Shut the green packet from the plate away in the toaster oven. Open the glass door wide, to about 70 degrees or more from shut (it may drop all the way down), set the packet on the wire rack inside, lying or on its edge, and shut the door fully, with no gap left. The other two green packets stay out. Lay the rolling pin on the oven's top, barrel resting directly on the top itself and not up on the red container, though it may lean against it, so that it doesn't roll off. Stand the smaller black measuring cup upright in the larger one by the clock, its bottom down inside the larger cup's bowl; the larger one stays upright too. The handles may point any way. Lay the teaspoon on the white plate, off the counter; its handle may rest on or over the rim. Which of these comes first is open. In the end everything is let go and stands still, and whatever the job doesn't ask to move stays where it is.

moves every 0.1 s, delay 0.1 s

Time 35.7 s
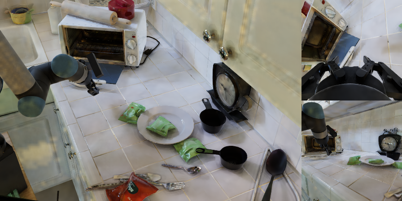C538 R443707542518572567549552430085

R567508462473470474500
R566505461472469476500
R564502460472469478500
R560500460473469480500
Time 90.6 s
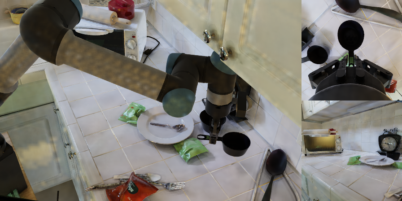C538 R547700455499600500478500402022

R469494638502498506490
R474494606501498504490
R473493590500498504490
R481494559
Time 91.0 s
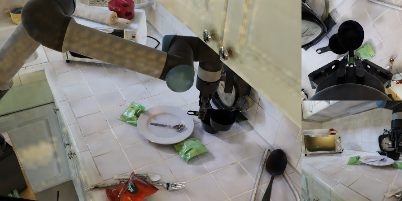C538 R540700486494600501479500402022

R486495541
R492496524
R495496513
R497496506
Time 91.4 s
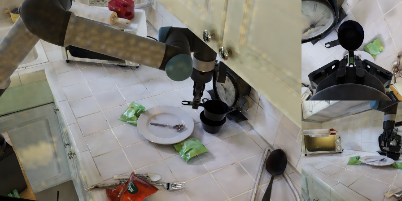C538 R537699496493600501480500402022

R498496503
R499497502
R500498501
hold
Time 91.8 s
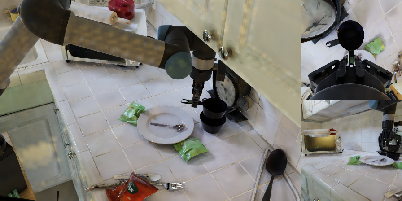C538 R537698497493600501480500402022

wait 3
R501506499
R501512499
R501518499
R500523499
R500527499
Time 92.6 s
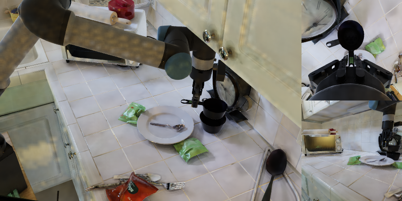C538 R537700497493600501480500402022

R499529499
R499530499
R499528499
R499525499
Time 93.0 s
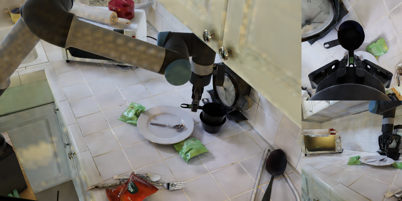C538 R537706497493600501480500402022

R500522499
R500518499
R499515499
R499512499
